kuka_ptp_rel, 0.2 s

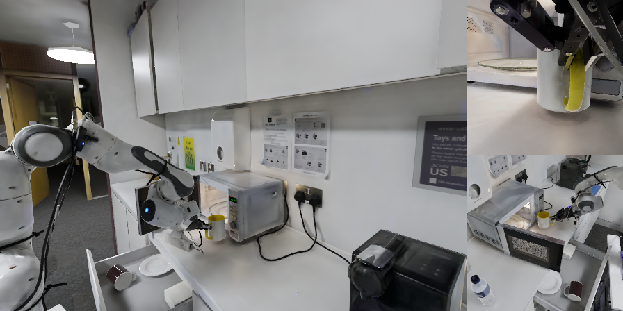R joints -3 3 -7 -131 142 164 -148, 612 -116 95, 85 1 -53, 2 -100 1, 15. Camera -89 -780 556, 80 58 -15, 59 -81 -2

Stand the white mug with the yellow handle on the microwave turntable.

PTP_REL {A1 1.32, A2 -0.43, A3 1.02, A4 0.30, A5 -3.30, A6 0.34, A7 2.97}
GRIP(0.3)
